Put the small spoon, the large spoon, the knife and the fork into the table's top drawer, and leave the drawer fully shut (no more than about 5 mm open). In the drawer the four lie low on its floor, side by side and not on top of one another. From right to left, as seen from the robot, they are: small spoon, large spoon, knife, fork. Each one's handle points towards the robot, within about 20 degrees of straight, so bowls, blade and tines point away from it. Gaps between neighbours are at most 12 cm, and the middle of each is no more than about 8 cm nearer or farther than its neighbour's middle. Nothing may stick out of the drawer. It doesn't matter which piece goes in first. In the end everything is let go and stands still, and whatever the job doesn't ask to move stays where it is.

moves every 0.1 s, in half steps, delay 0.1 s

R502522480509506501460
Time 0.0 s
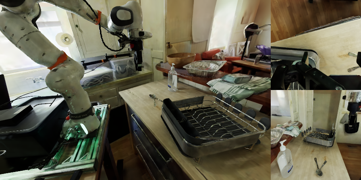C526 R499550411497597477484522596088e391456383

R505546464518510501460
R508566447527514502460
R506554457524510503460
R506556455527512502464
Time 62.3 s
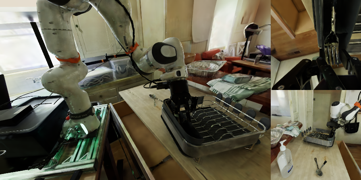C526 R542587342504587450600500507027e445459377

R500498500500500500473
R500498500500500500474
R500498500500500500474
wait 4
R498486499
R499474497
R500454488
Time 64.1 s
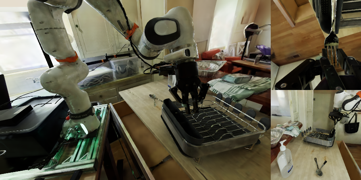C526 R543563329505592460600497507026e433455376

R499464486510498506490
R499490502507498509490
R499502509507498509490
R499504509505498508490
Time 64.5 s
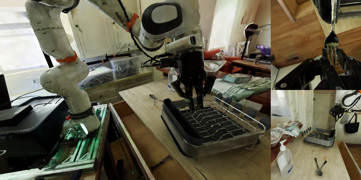C526 R543559326505593462600497507026e431454376

R502502508505498508490
R503502506503498506490
R507500504
R506502501
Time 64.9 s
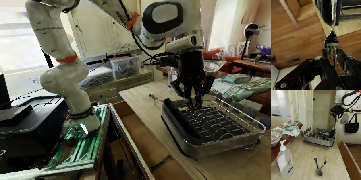C526 R543559328503593464600500508026e431455376

R504502498
R502502497
hold
hold
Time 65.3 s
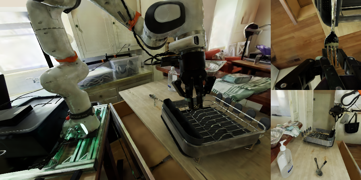C526 R544559327502593464600500508026e432455376

hold
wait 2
R504508528506494501490
R510516557510490503490
R518522580514486504490
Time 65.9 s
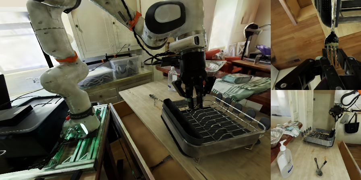C526 R544560330503594467600501510026e433455376

R516522572511488504490
R515524574513486505490
R516526575515486506490
R520528581515484506490
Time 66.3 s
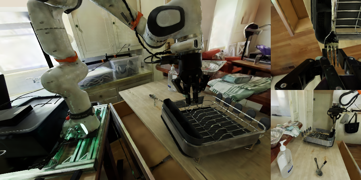C526 R547563342503597474599502517026e434455377

R518522564510486506490
R521522568512486507490
R520524572515486506490
R524526581517484507490
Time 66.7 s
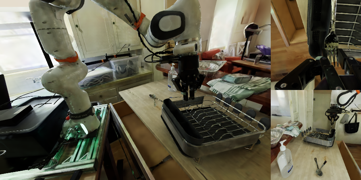C526 R549566354502598481597503525026e437456378

R520522565513488505490
R521524568513486505490
R521524570513486505490
R522526580515484506490
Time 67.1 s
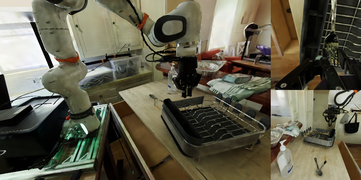C526 R552569366500599489594503533026e441457379

R520522565512488507490
R521524568512488507490
R524526570513486505490
R526530578515484506490
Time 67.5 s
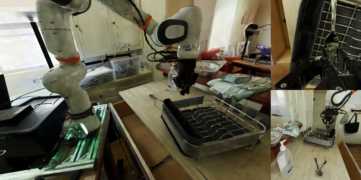C526 R554573377498600496592503540026e445459380

R521526563513488505490
R523528564512488507490
R525530568512488507490
R527534576515488506490
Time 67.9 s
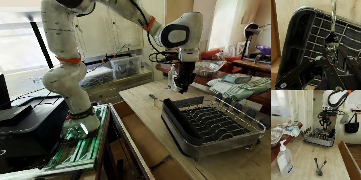C526 R557576389495600503588503547026e450461381

R524528563511490504490
R525534564511490504490
R526536566510490506490
R528540575513490505490
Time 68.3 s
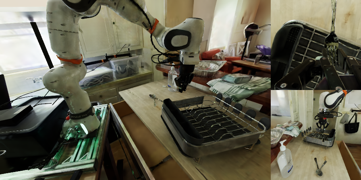C526 R560581400493599509585501553026e456464383

R525534561509492505490
R527540560509492505490
R529546561509494505490
R532552568510494503490
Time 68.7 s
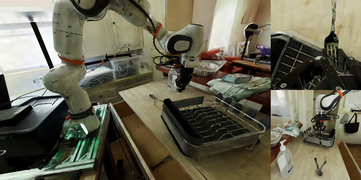C526 R563586410490599513582501557026e462468384

R529544554507496504490
R531552550505498503490
R534560548
R539568553504500500490
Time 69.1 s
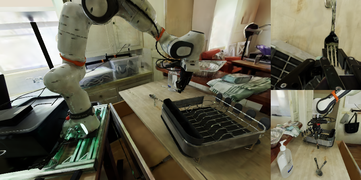C526 R565593419487598516580501560026e469474386

R535558544
R539566544
R543570541500508496490
R545578545499510495490
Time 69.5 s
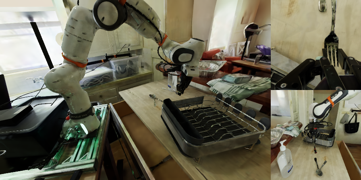C526 R568602426486598517578501562026e475481389

R540568538498510496490
R537572531496510495490
R536570521496510495490
R536566514494510494490
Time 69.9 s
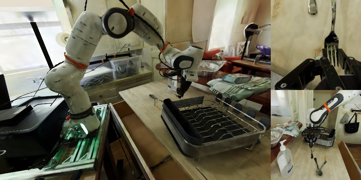C526 R571613432486597518579500562026e480488392

R531554507494508494490
R528548500494508494490
R524540495494508494490
R519536491494508494490
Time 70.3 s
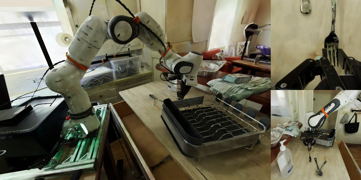C526 R573620435486597518579500561026e484493393

R518532490494508494490
R516528489494508494490
R515526490494508494490
R515524490494506494490
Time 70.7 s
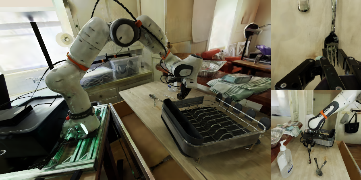C526 R573624434486597518579500561026e485495393

R515524490494506494490
R515524490494506494490
R515518490496506495490
R515514490496506495490
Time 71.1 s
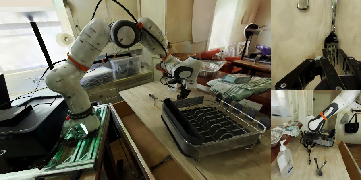C526 R573626434486597518579500561026e485497394

R515508490496506495490
R515506490494506494490
R515506490494506494490
R511506493495506497490
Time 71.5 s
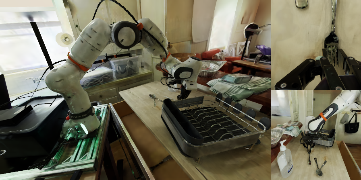C526 R574627434488598517580500560026e486497394

R505504496
R504502498
hold
hold
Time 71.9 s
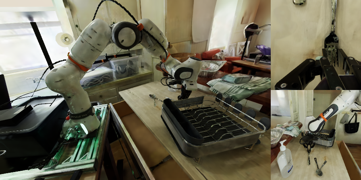C526 R575627433489598515581500558026e486498394

hold
hold
hold
R497500501500500500514
R497500501500500500512
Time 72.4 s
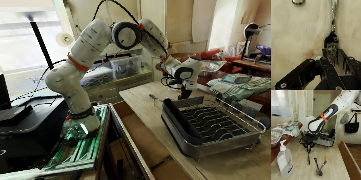C526 R575627433489598515581500558026e486498394

R497500501500500500512
R497500501500500500506
hold
hold
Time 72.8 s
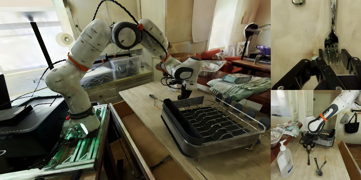C526 R575627433489598515581500558038e486497395

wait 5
R494474506492500493500
R488446512484500488500
R471440534472500481500
R450438554464500479500
R444452553469500482500
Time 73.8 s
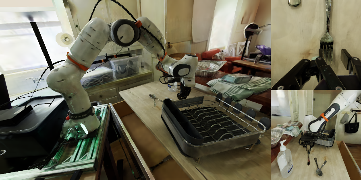C526 R575622438497600504581500558038e482494400

R435464555468500479500
R437474549467500478500
R447482531472500481500
R445486538472500481500
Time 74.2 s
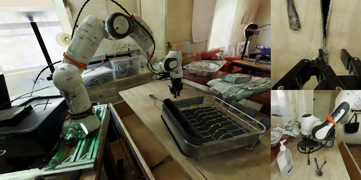C526 R567619449508599487581501558038e474488412

R448488537473500479500
R452490534473500479500
R464492523482500487500
R468492518485500489500
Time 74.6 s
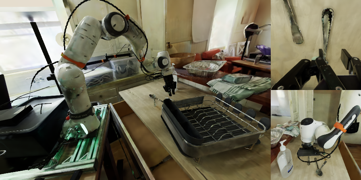C526 R561618457518595475581500559038e467487421

R474494508484500491500
R477494503484500491500
R475498506485500494500
R476498505487502495500
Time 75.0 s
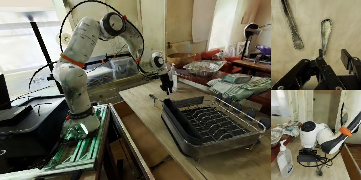C526 R558618460524592470581498559038e463487426

R480500502486502496500
R483502502488502497500
R484502500488500497500
R486502501488500497500
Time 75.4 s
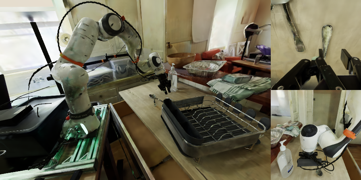C526 R556618462527590466581498559038e461487428

R490502497489500498500
R494502494491502499500
R496502491493502500500
R499502490494502503500
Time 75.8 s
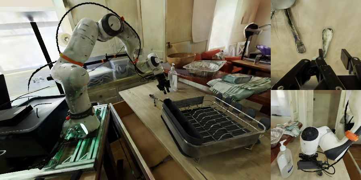C526 R555618463528589465581498559038e460487430

R499500490494500503500
R499500490494500503500
R500500496
hold
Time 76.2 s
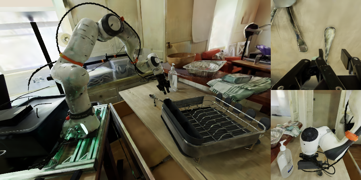C526 R554618462528588462581499558038e460487430

hold
R501502503
hold
hold
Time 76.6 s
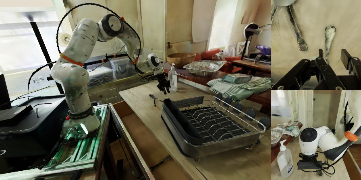C526 R555618462527588462581500558038e460488430

hold
hold
hold
hold
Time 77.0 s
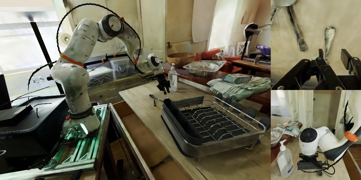C526 R555618462527588462581500559038e460488431

R500518500
R500532500
R500542500
R502542504
R506538506
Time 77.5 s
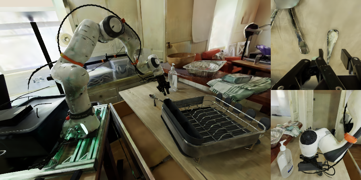C526 R554622461526588460581503559038e461490431

R507532509
R508526510506502497500
R508522510506502497500
R507520509508502495500
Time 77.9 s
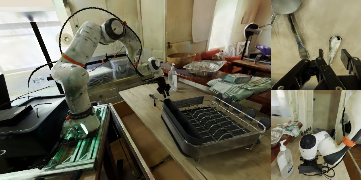C526 R554625461526588460581504559038e462493432

R506518510508502495500
R504516509508502495500
R505514508506502497500
R505514508505504496500
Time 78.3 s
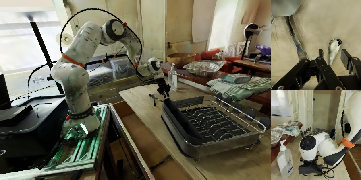C526 R554627461526588460580503560038e462494433

R507512509506504494500
R505514508506504494500
R505512508508504495500
R504510509508502495500
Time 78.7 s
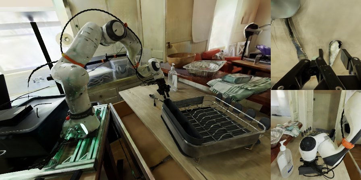C526 R554628461526588460580503559038e463494433

R505506508508502495500
R505506508505502496500
R505506508505504496500
R505506508505504496500
R503506506505502496500
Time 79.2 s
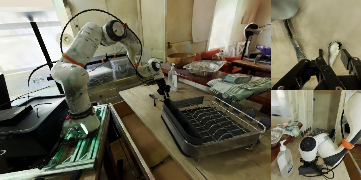C526 R554628461526588461581502559038e463495433

R502504504
hold
hold
hold
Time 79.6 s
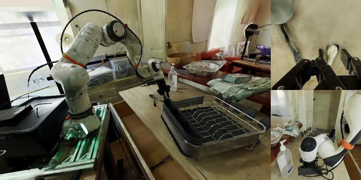C526 R555629462527588462581500559038e463495433

hold
hold
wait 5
R497498498500500500462
R498498499500500500462
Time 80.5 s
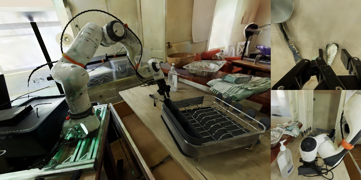C526 R555629462528588462581500559035e463495433

R498498499500500500465
R496500500500500500474
R496500500500500500478
R496500500500500500478
